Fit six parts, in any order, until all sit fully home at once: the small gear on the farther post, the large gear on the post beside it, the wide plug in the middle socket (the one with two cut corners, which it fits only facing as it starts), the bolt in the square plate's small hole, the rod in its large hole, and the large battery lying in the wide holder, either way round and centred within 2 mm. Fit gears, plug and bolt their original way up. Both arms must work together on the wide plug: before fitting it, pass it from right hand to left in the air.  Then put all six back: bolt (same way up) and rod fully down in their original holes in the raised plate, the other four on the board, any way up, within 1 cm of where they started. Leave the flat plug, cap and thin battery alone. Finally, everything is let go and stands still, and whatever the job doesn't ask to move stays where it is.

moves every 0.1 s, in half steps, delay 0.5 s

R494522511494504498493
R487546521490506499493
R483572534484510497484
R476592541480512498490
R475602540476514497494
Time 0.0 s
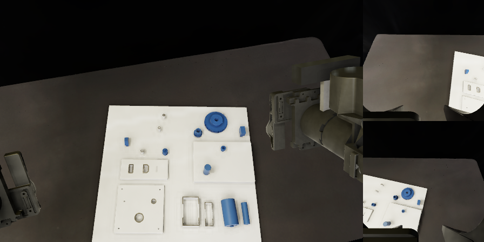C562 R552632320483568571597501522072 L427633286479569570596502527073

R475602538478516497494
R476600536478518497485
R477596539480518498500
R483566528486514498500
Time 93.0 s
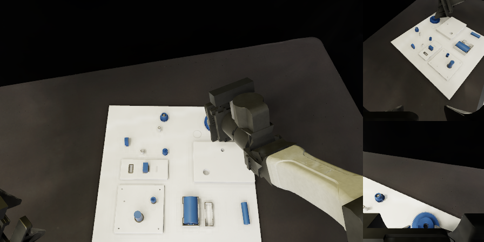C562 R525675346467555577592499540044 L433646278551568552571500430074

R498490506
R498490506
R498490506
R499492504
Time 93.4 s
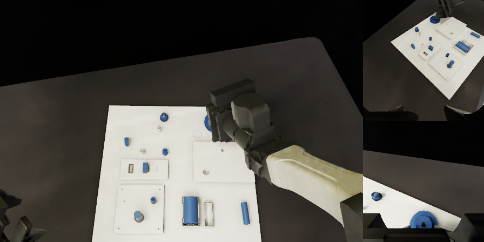C562 R526676346468555577592499539044 L433646278551568552571500430074

R499492504
R497494501
R497494501
R498496499
R498496499
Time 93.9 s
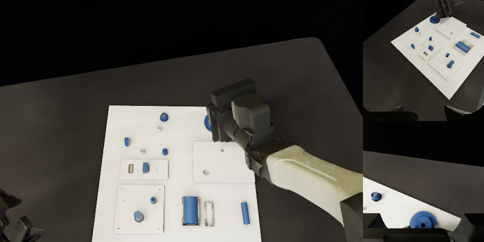C562 R526676346468555577592499539044 L433646278551568552571500430074

R499496502
R500496500
hold
R500496500
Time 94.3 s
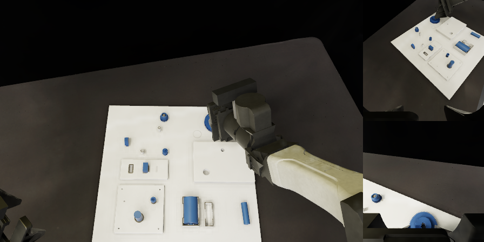C562 R526676346467554577592501539044 L433646278551568552571500430074

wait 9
R498502506
R499508510
R498512514
R496516518502500501500
R497520516
R498526514
R500530513
R500526513
R501524511
R499520508
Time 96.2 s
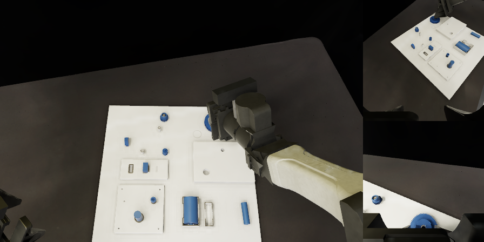C562 R526676347467553578592501539044 L433646278551568552571500430074

R498518506
R500518506
R500520506
R501516504
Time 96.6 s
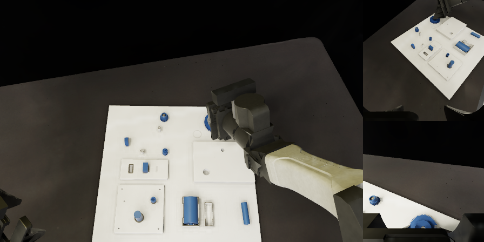C562 R526677348467552578592501539044 L433646278551568552571500430074

R498506506
R498494508
R498492508
R498492506
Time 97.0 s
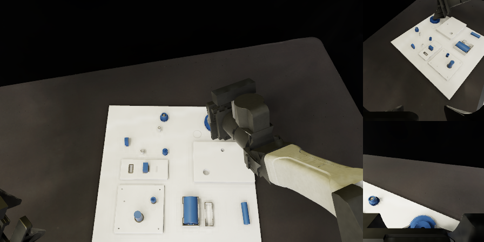C562 R526679348467553578592501539044 L433646278551568552571500430074

R499496504
hold
hold
hold
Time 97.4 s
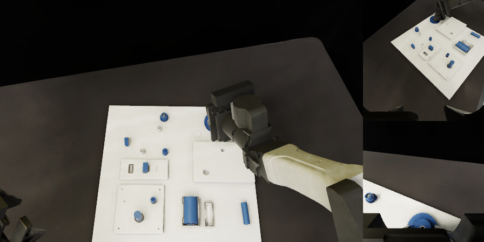C562 R526680349467554578592501539044 L433646278551568552571500430074

hold
hold
R501502498500500500460
R501502498500500500460
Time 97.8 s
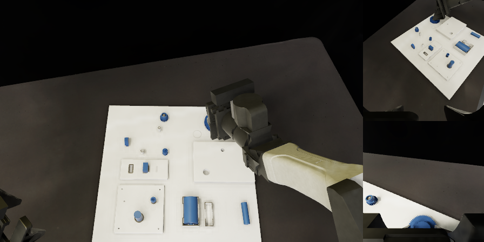C562 R525679349467553578592501539044 L433646278551568552571500430074

R501502498500500500470
R501504498501500498472
R501504496501500498472
R501504496500500500472
R501494498
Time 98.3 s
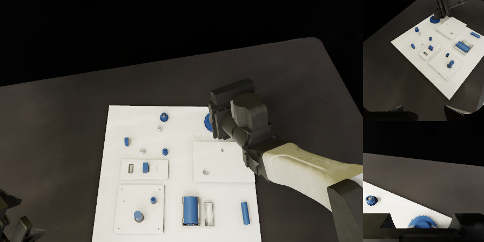C562 R525679349467553578592501539030 L433646278551568552571500430074

R501486498
R501470498
R501456496
R501430498
R501404496
R471400493502494501490
R444414484502488501490
R440446477499488497490
R424478461493484496490
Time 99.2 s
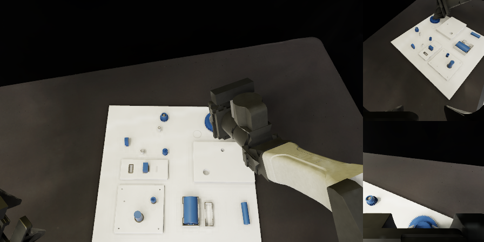C562 R525678349467554577592501539030 L433646278551568552571500430074

R421490458491482495490
R417492465495482496490
R436496476495488496490
R436508476493488496490
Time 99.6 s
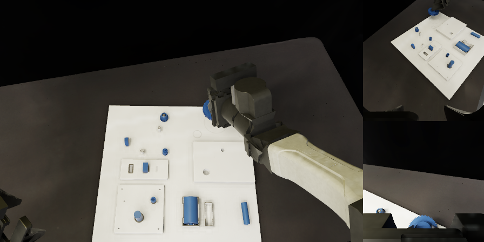C562 R520665351463550579591501542030 L433646278551568552571500430074

R435514473492488493490
R429514473494486494490
R437510474494488494490
R450516478494490494490
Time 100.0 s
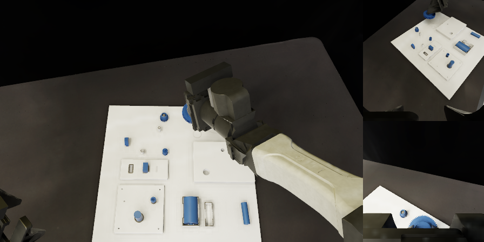C562 R506662347455549574585501552030 L433646278551568552571500430074

R463520484495494494490
R470524488495496494490
R473524487495496494490
R471514491497496497490
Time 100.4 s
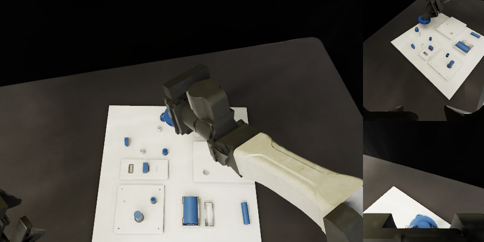C562 R494664344449551569581501559030 L433646278551568552571500430074

R477502493
R482502496
R489506496
R489512496
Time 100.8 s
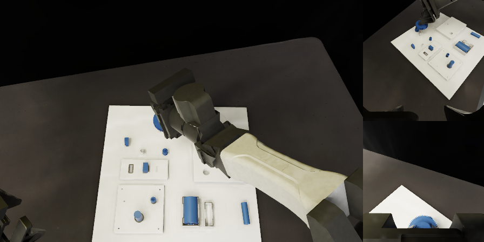C562 R490668343447553567579501561030 L433646278551568552571500430074

R489514496
R488508498
R488502498
R489498496
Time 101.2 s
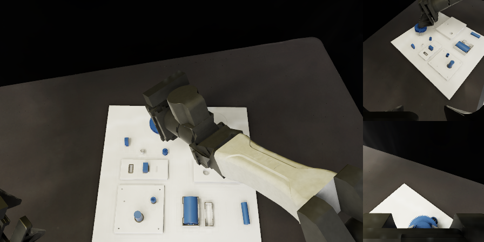C562 R489670342447554566578501562030 L433646278551568552571500430074

R490496497
R490498497
R493498496
R495500496
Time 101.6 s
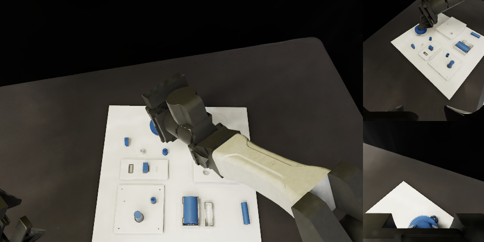C562 R489671343447555565578501562030 L433646278551568552571500430074

R500500500
hold
R504502501
hold
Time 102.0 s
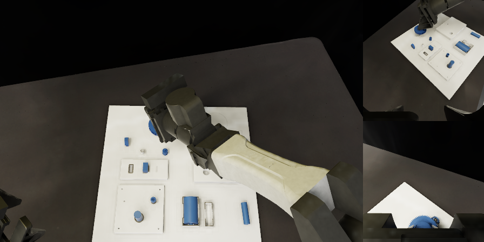C562 R487671342446553565578501563030 L433646278551568552571500430074

hold
hold
R503508499
R503512499
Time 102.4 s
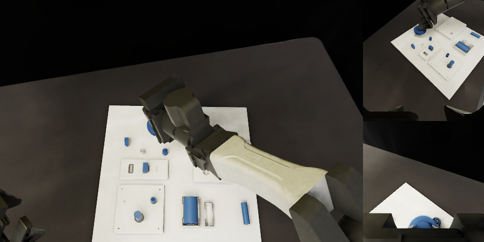C562 R487671342447553566578500563030 L433646278551568552571500430074

R503516499
R503520497
R503522497
R506524495
R506524494
R506524494
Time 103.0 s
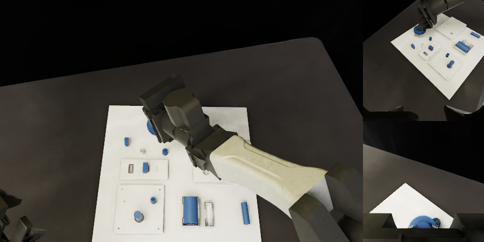C562 R487671343447553566578500563030 L433646278551568552571500430074

R506522494
R506520495
R506520495
R506522494
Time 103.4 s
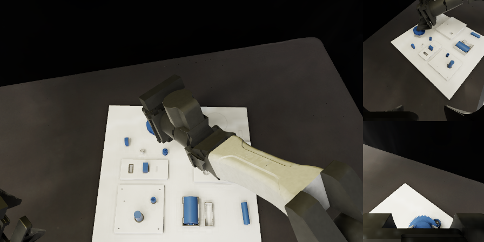C562 R486672343447552566578500563030 L433646278551568552571500430074

R506520494
R506518494
R506516494
R506514494
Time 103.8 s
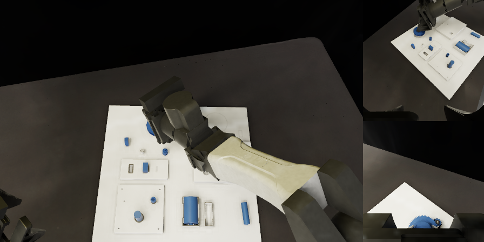C562 R486673343447552566578500563030 L433646278551568552571500430074

R506514494
R506514494
R506512494
R504508495
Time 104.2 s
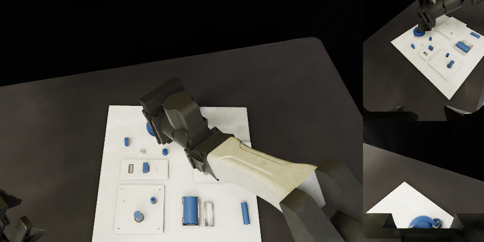C562 R486674343447552566578500563030 L433646278551568552571500430074

R503504499
hold
hold
hold
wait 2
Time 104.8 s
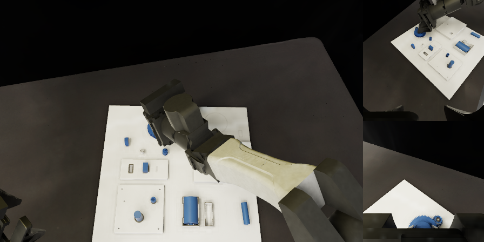C562 R487675342447553566578500562030 L433646278551568552571500430074

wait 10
R501504498500502500490
R500504500500506500490
R500506500
R500508500
R500510500
R500512500
R500512500
R500512500
R500508500
R500504500
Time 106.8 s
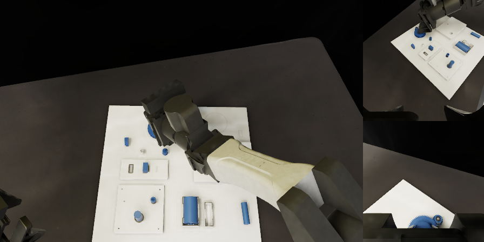C562 R487677343448553567579502561030 L433646278551568552571500430074

hold
hold
hold
hold
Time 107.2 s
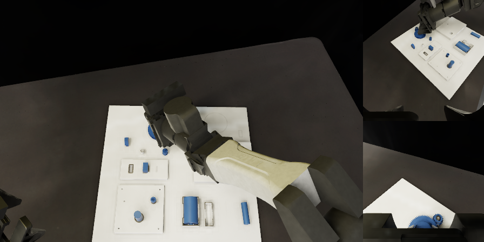C562 R487678343448553567580502560030 L433646278551568552571500430074

hold
hold
hold
hold
R500500500501498498514
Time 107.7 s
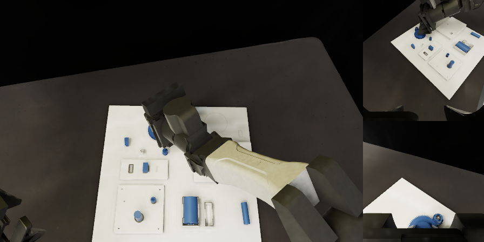C562 R487679343449553567580501560030 L433646278551568552571500430074

R500498500501498498512
R500496500500498500511
R498494499
R498488499
R498482499
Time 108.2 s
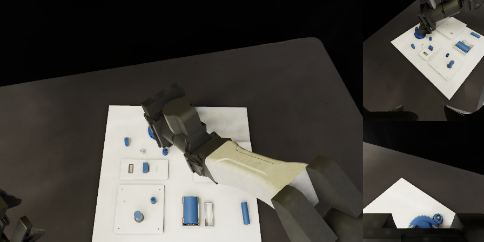C562 R487679343449553568580500560036 L433646278551568552571500430074

R499466497
R499450497
R498428499
R495404503
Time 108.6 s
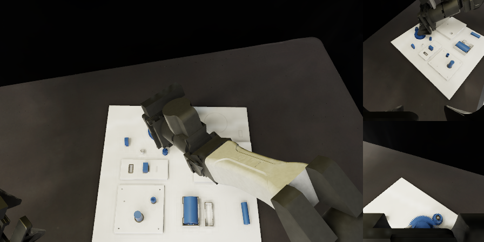C562 R487679343449553568580500560039 L433646278551568552571500430074

R500398481499508504500
R508404456491518501500
R518422430483526501500
R525444416475530498500
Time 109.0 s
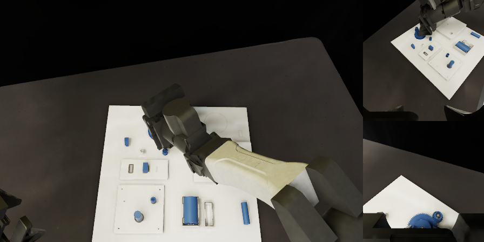C562 R489680341451558565580500560039 L433646278551568552571500430074

R528462433477526499500
R540478429474530496500
R546486420470532495500
R540482429474528496500
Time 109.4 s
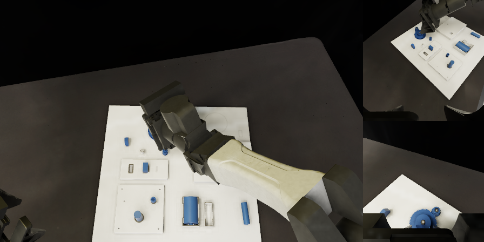C562 R489672336455560566583500557039 L433646278551568552571500430074

R536476421474528496500
R537472417474532496500
R533470431480528498500
R534468425477530499500
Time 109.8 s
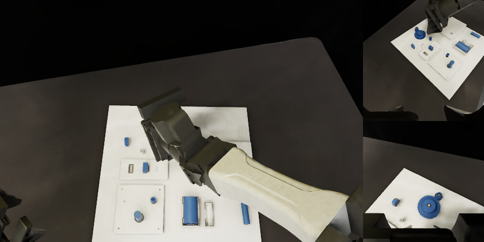C562 R492671326465569564589502546039 L433646278551568552571500430074

R538468422475532498500
R531468434479528500500
R532466426477530499500
R531466424477532499500
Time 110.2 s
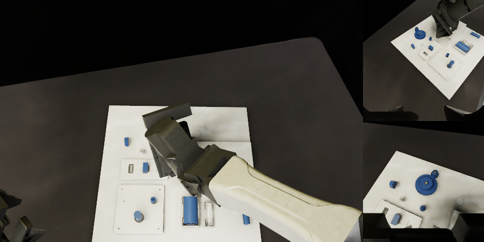C562 R497672314477579557594502534039 L433646278551568552571500430074

R527462435481528500500
R521460440485528501500
R519462447486526504500
R515462452488526505500
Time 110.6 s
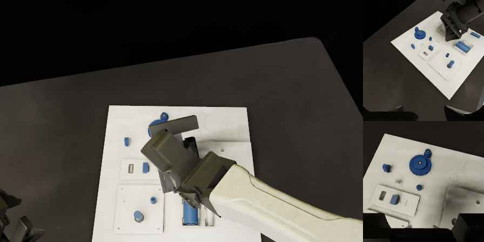C562 R502673303488586549597501523039 L433646278551568552571500430074

R513462458490522505500
R508462469492518506500
R505470478493514508500
R500474487495512509500
